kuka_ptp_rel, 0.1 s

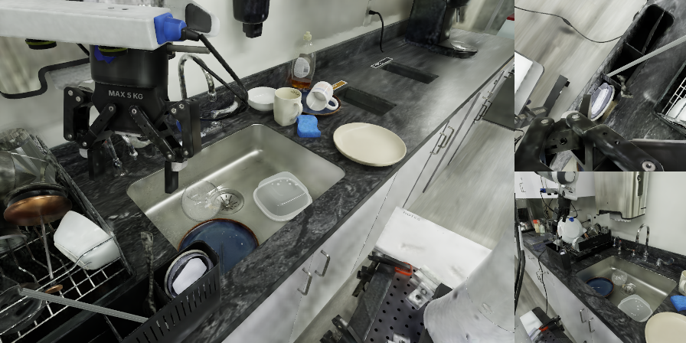R joints 0 0 26 -107 25 104 81, 455 333 322, -19 36 -91, 89 46 -1, 88. Camera 194 445 565, 45 -61 -66, -79 -62 3

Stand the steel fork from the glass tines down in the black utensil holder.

END
